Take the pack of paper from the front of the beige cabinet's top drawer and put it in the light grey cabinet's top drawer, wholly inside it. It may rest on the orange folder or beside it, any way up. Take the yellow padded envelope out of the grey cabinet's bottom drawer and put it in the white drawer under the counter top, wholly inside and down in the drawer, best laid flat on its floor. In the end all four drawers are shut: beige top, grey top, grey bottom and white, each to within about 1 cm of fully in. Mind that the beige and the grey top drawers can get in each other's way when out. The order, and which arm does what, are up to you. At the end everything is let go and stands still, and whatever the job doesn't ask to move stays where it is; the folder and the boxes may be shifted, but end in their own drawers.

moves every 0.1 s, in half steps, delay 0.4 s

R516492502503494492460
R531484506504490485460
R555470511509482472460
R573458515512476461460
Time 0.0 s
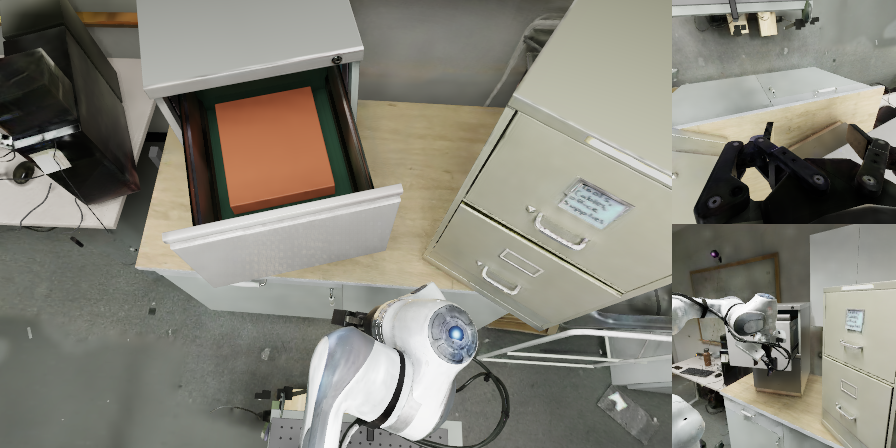C568 R513725286473594519406470516087e488664162

R583450520515474455470
R587448521516472454479
R589448520516470454490
R589448517515470452500
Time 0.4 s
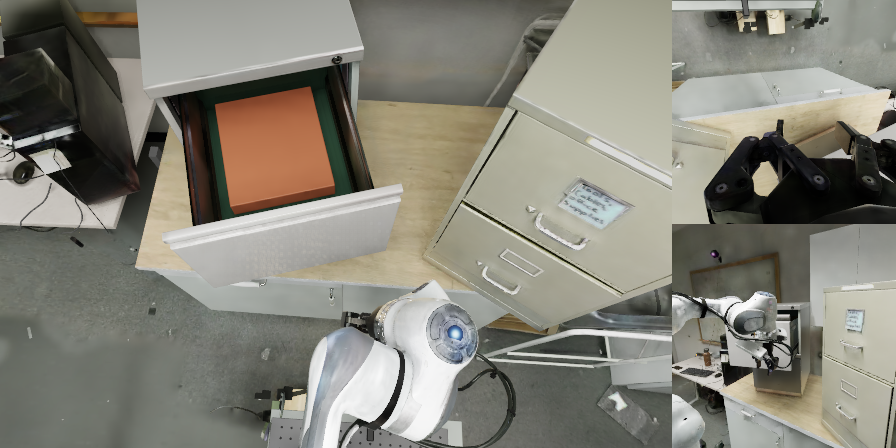C568 R517724286479596519403476511060e488664162

R589446517515470452500
R589446517515470452500
R590444516516470454500
R592446514516470454500
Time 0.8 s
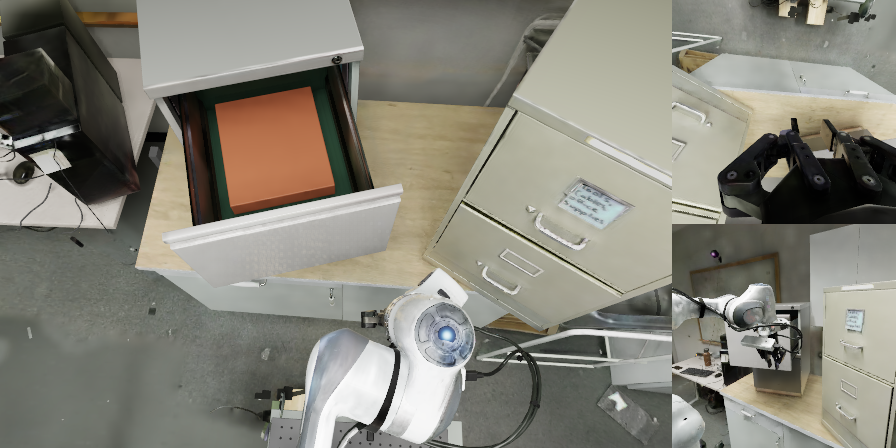C568 R529717289497597524400497497035e487664162

R592446511516470454500
R592446511515470452500
R589448511515470452500
R586452511515470452500
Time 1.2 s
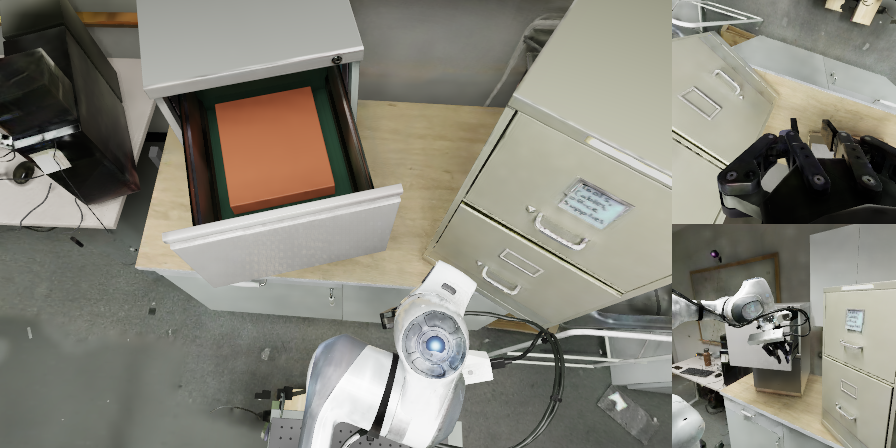C568 R541710292514594532404521483035e487664161

R585454510516470454500
R583456508516470454500
R580456508516468454500
R579456507515468452500
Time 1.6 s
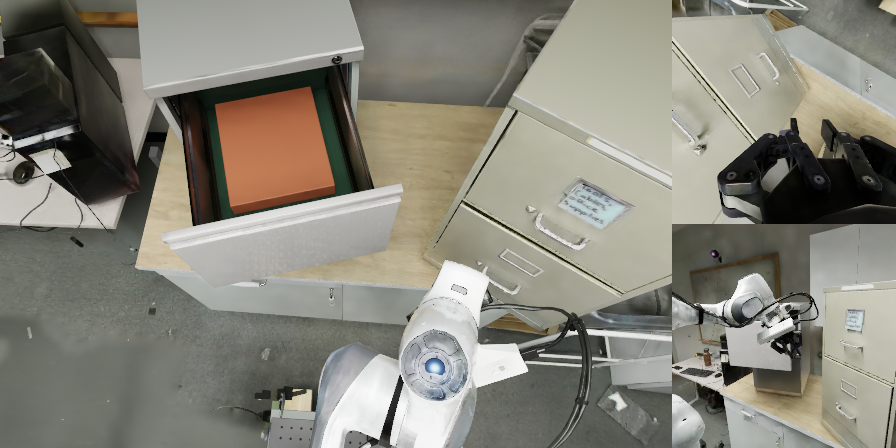C568 R555702295530586541414543472035e487665159

R578456508515468452500
R572458508513470456500
R549470505510478468500
R539472509509480472500
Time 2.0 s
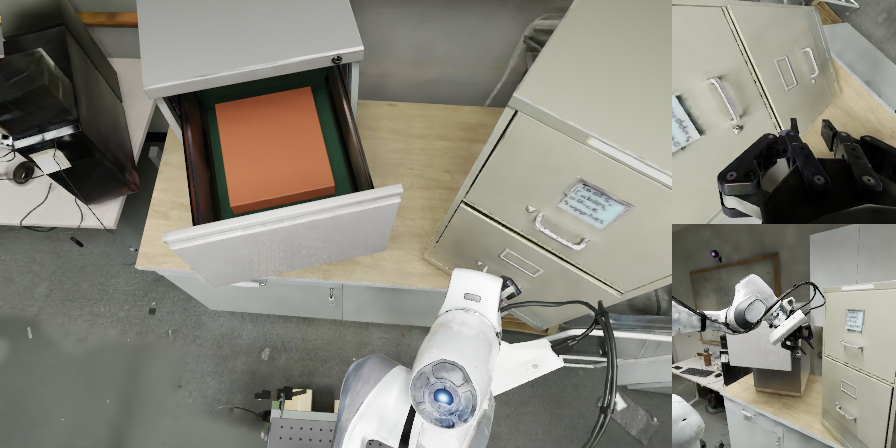C568 R568695297541574552431563465035e488666158

R534474515509480472500
R534476515508480473500
R532480513506484477500
R522486512506488483500
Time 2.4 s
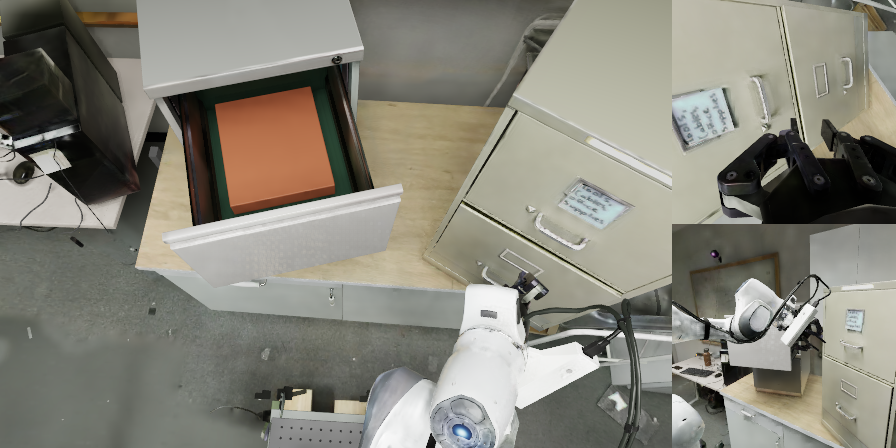C568 R579689298548562562449577462035e490667157

R518486510504488485500
R517484512504490485500
R518484510506490486500
R518484510504490487500
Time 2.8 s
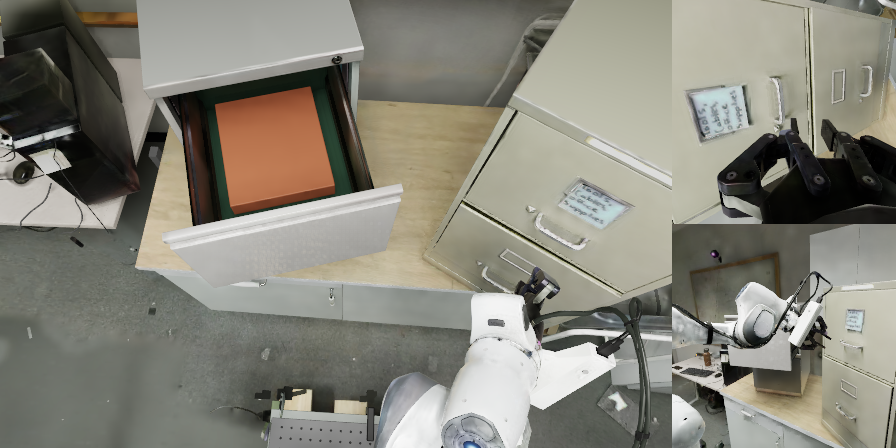C568 R584686299550555567461583461035e493667157

R521484510504490487500
R518484510504492487500
R517484509503494489500
R513486507503496492500
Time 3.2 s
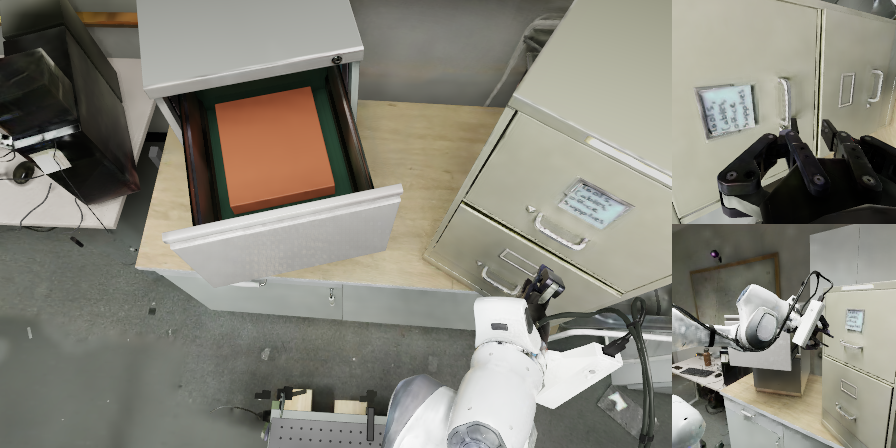C568 R586685299550551570466586461035e494667157

R510486507502496493500
R508488509502496493500
R508488509503496494500
R508490506
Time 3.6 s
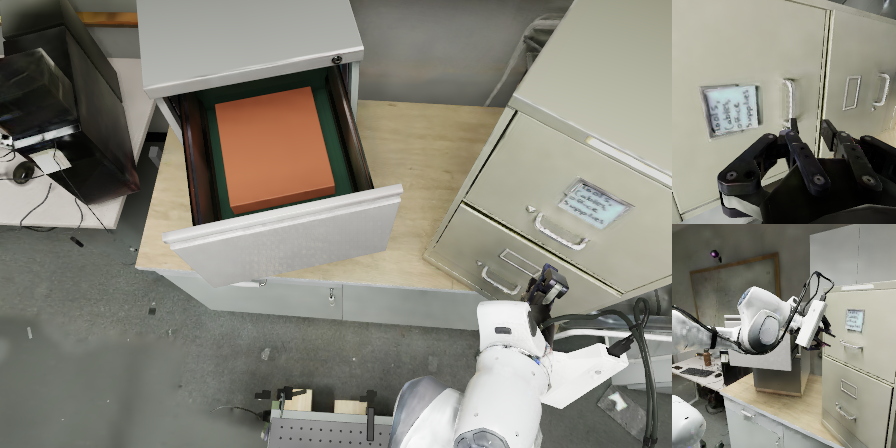C568 R587684300550549572470587461035e495667157

R506494503
R503496503
hold
hold
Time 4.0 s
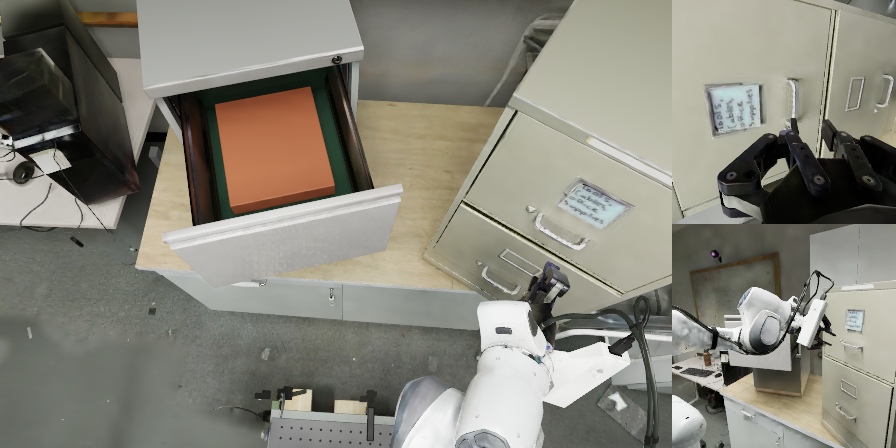C568 R588683300550547573473588461035e496667157

hold
hold
hold
R512510516
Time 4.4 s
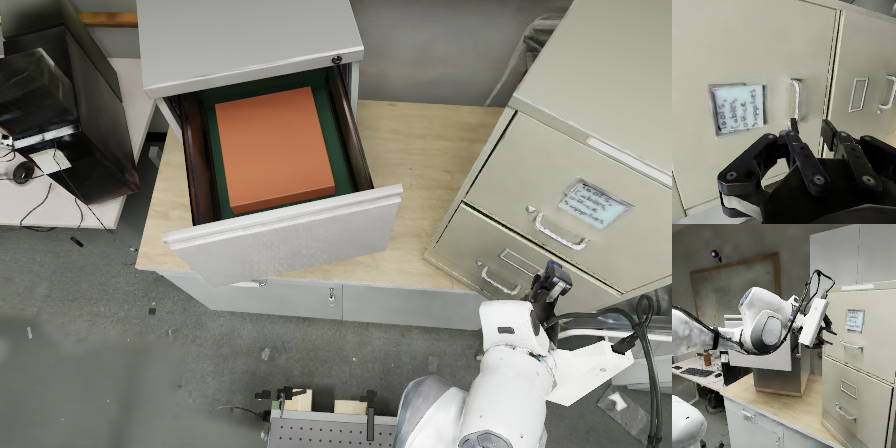C568 R588683301550547573474588462035e497667158

R524520533
R536532551
R543536564
R546536567
R543530562
R539524552
R528512534
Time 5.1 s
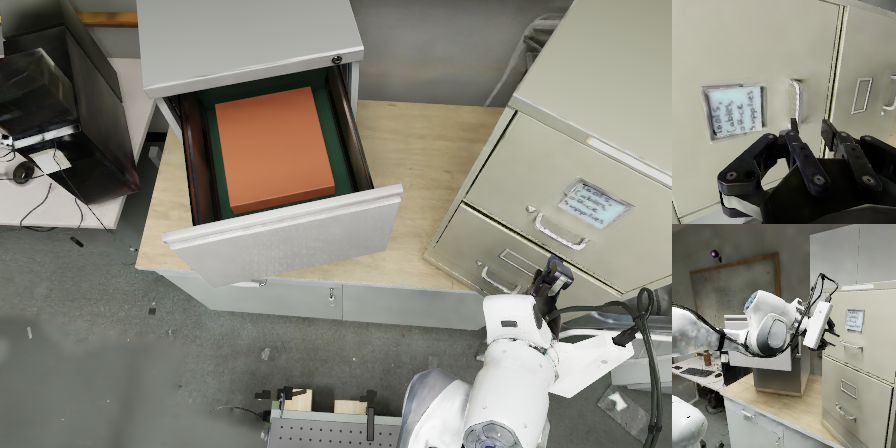C568 R591686305549546574474589462035e499665162

R524508527501504504500
R519508523503504506500
R518508522503504506500
R515510521503504506500
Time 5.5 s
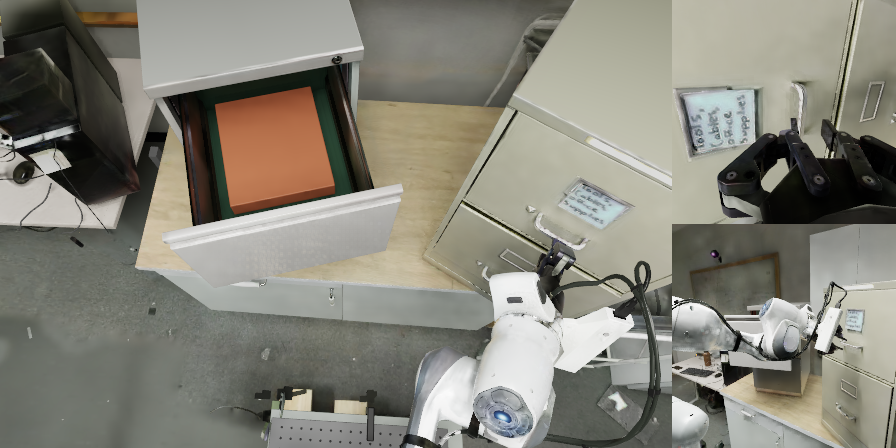C568 R596691313550547573476588460035e504661172

R514508520503504506500
R512508519503504506500
R514508517503504506500
R512508516503504506500
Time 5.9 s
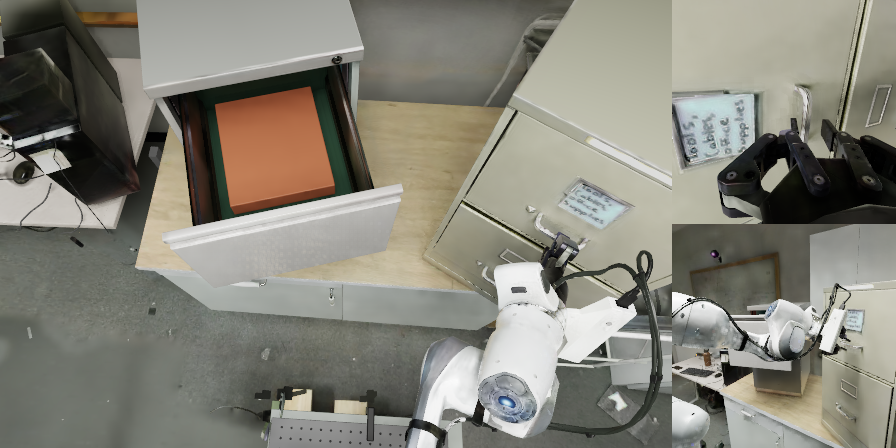C568 R599692316550547573476588460035e505659177

R510506513503502506500
R507504507503502506500
R504502504503502506500
R504500501503502506500
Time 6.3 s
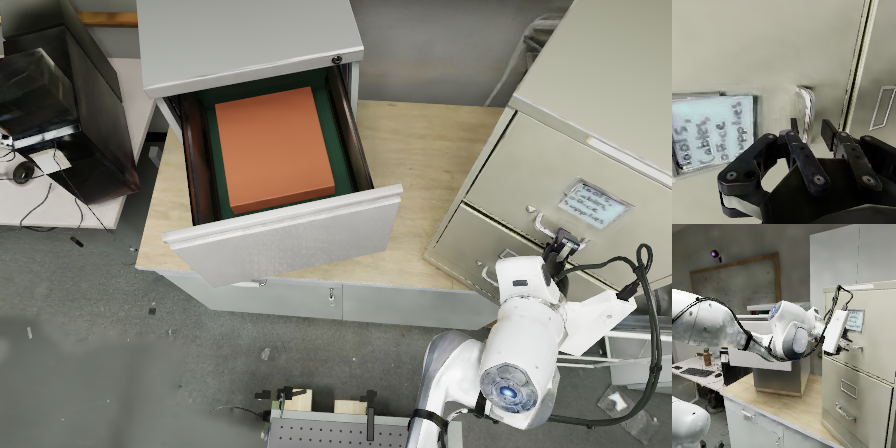C568 R600693318550547573476588459035e506658180

R501500501503502506500
R501502501503502506500
hold
R500502500500500503465
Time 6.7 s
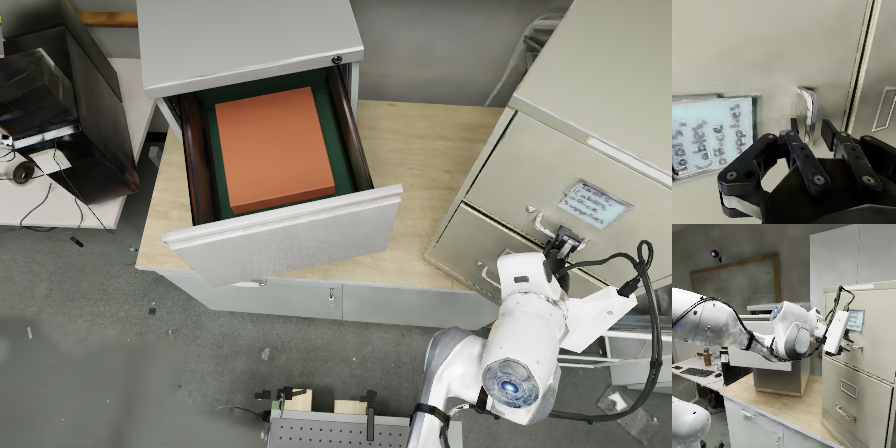C568 R601694320551547572476588459035e507658181

R500502500501500501465
R500502500500500500468
R500500500500500500478
R500500500500500500487
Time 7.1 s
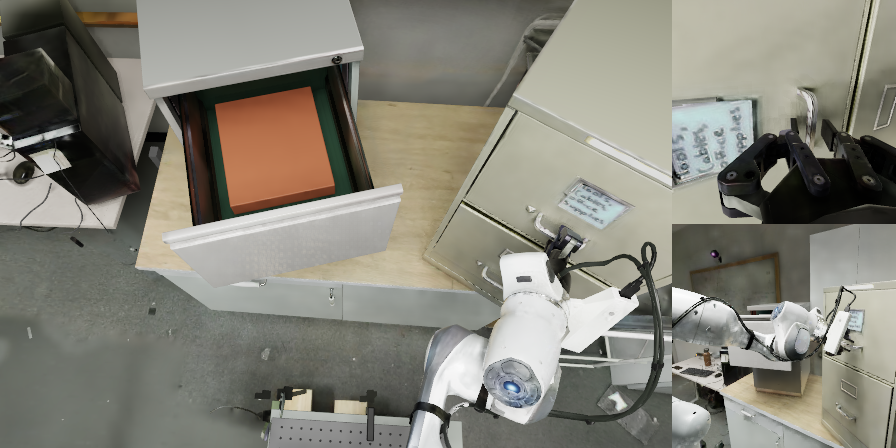C568 R601694320550547573474588461034e507658182

R500500500500500500489
R500500500500500500489
R500500500500500500489
hold
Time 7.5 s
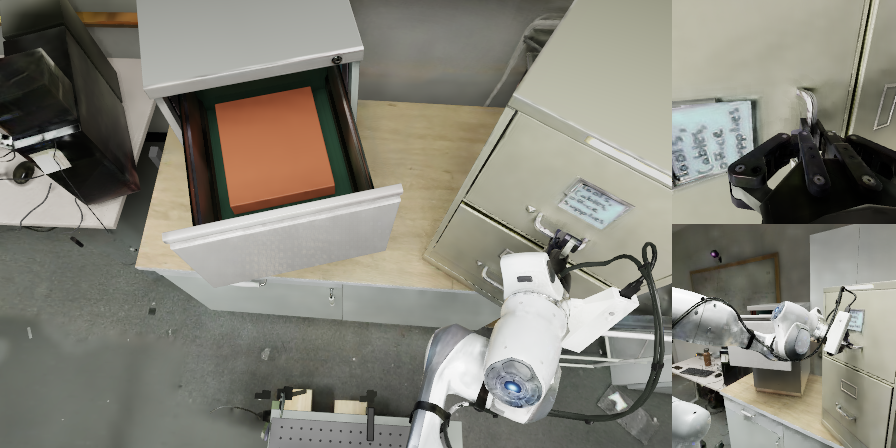C568 R601694320550547573473588461011e507658182

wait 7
R483500477
R468500453
R450500428
R436500406
R436500406
R430500396
R424500387
R430500396
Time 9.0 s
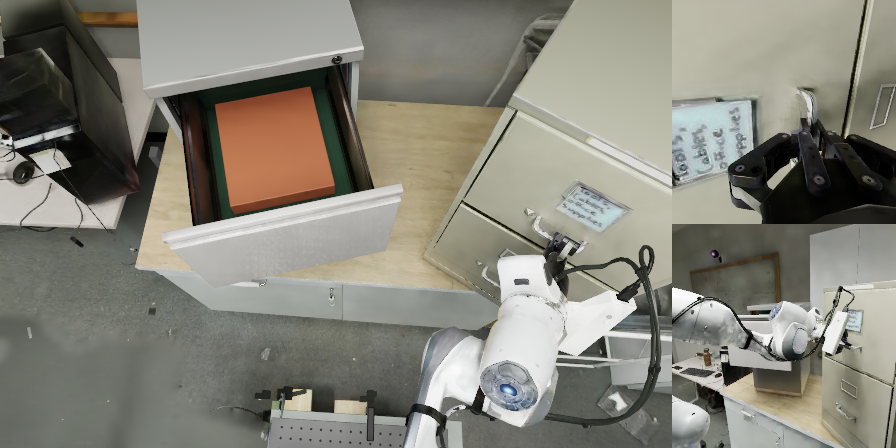C568 R600694318551547572474588461012e504658180

R427500390
R423500386
R431500397
R428500391
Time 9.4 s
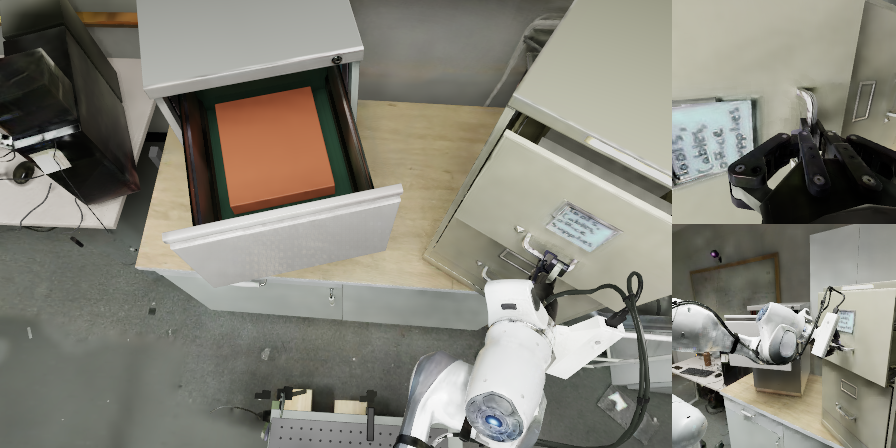C568 R594694309550547573474588461012e499661170

R424500387
R431500397
R428500391
R425500386
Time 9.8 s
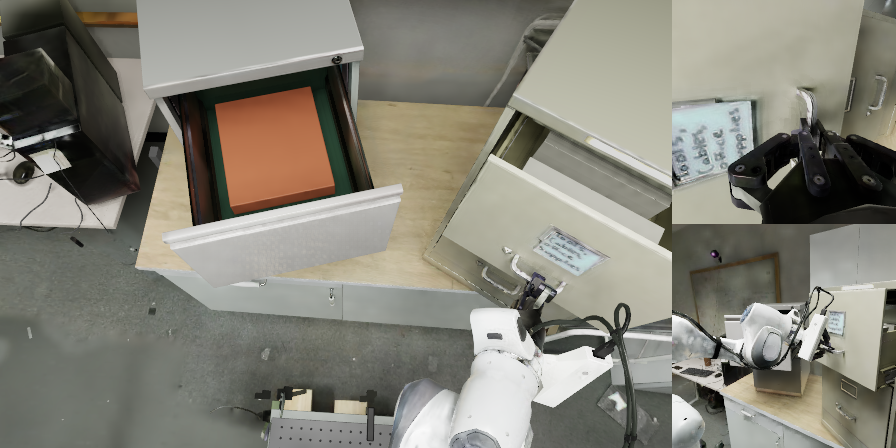C568 R587694299549547573473588461012e494666158

R432500398
R432500396
R435500401
R439500406
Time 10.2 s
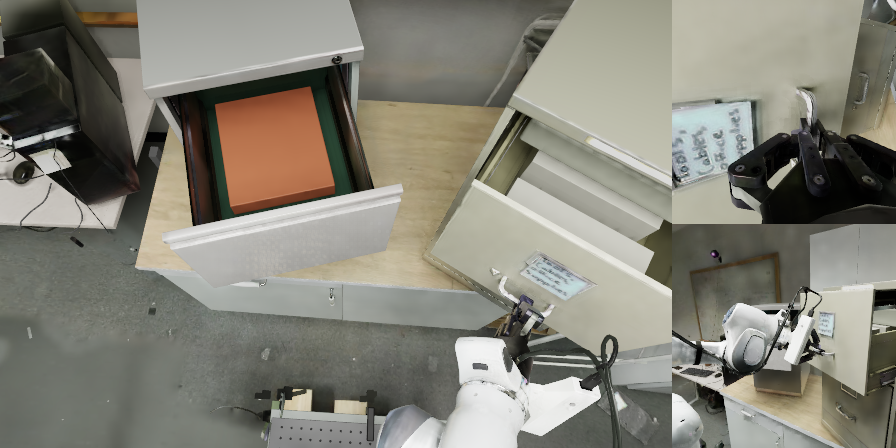C568 R580694289548548573473588461012e488675147

R448500417
R453500426
R459500434
R463500441
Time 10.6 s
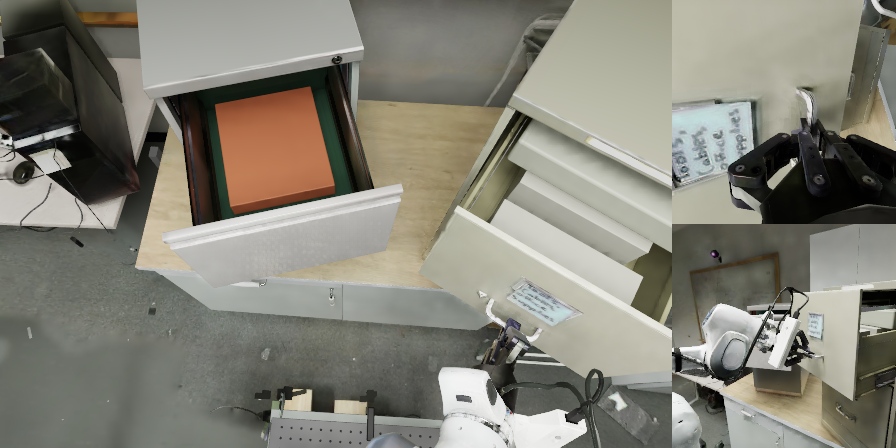C568 R574694280548548573473588461012e483686137

R467500446e461580468
R470500449e462574473
R470500451500506497490
R471500453499506496490
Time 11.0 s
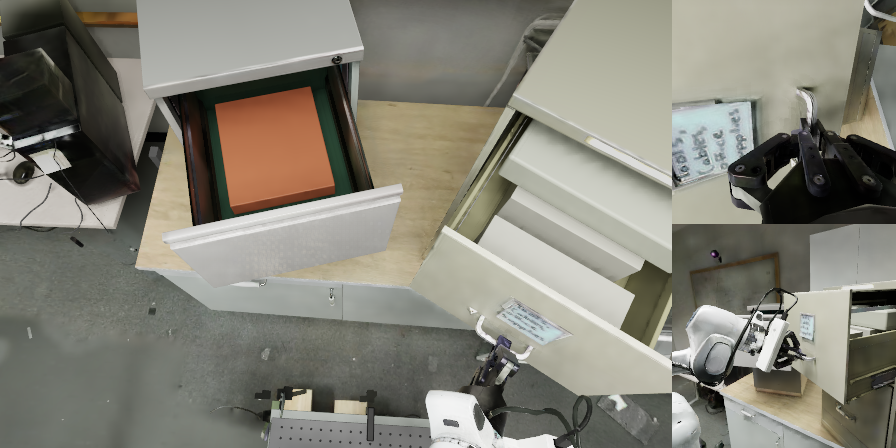C568 R569694273548548574473588461012e479696131

R472500454499506496490
R477500459499506496490
R479500464499506496490
R482500467499506496490
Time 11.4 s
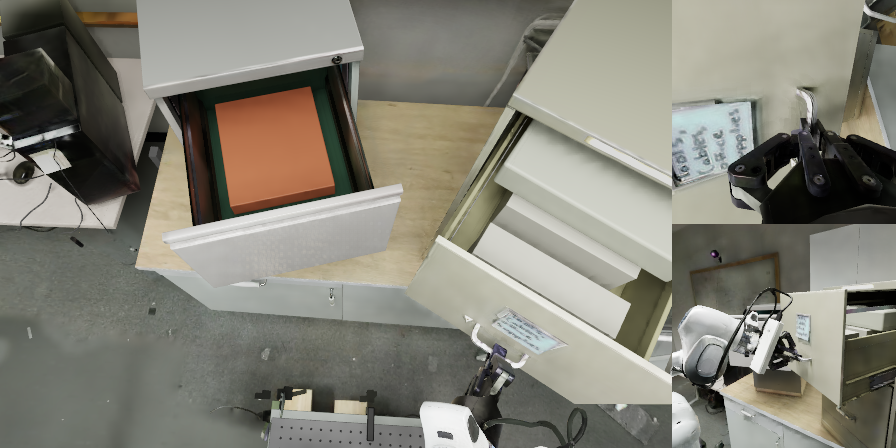C568 R567694270547548574473588461012e477701129

R484500469499506496490
R483500471499506496490
R483500471499506496490
R483500471497506497490
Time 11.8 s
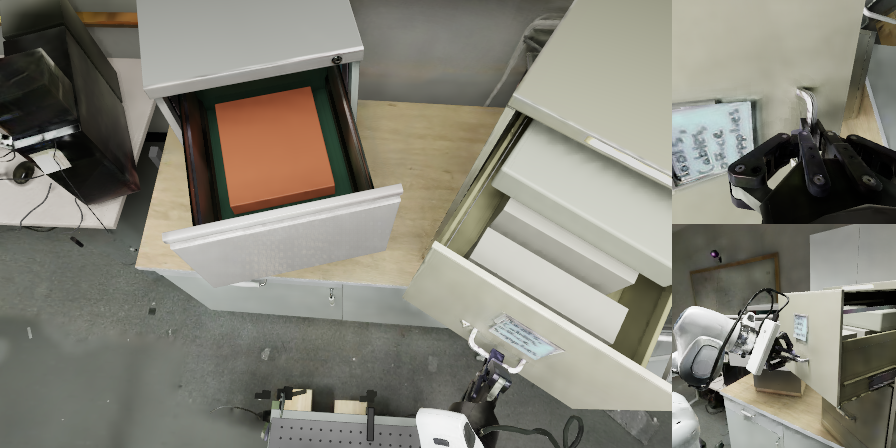C568 R566694268548547574473588461012e476704127

R483500471497506497490
R470488451497506497540
R457476433497506497540
R448440417496506499540
R451414412493506501540
R469388430486506505540e486490505
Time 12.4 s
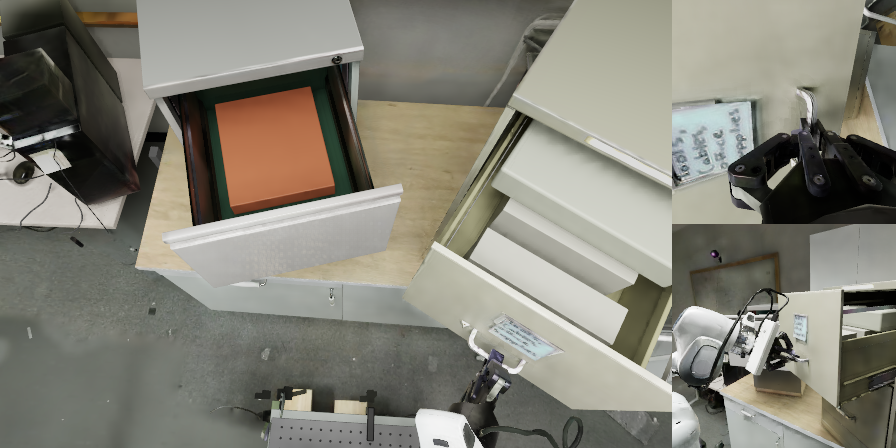C568 R566694268548547574473588461012e476705127

R484372454479504510540e510426524
R495362480473504512538
R506358500470504515529
R514356514467504515520
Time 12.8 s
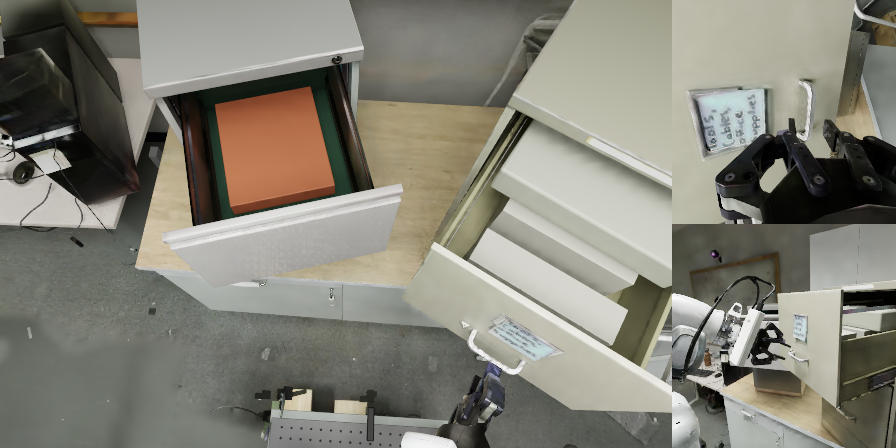C568 R559685260548548573472587460044e473711125

R521354522466504516511
R528352529467506515500
R533352534467506515500
R539354543467508515500
